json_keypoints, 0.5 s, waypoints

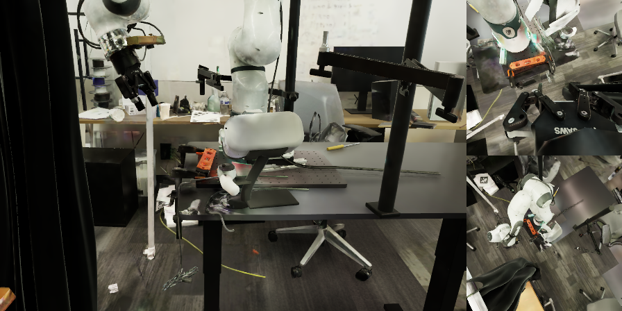R 295 80 229, -44 16 -88, 32 95 1, 64. Camera 75 1127 435, -2 -95 -32, -100 2 0
{"arm": {"points": [348.1, 61.3, 335.5, 281.5, 40.4, 229.1, 308.9, 120.3, 229.8]}}

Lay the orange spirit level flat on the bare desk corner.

{"arm": {"points": [299.4, 98.8, 288.1, 257.8, 36.4, 185.3, 227.5, 115.6, 184.4]}}
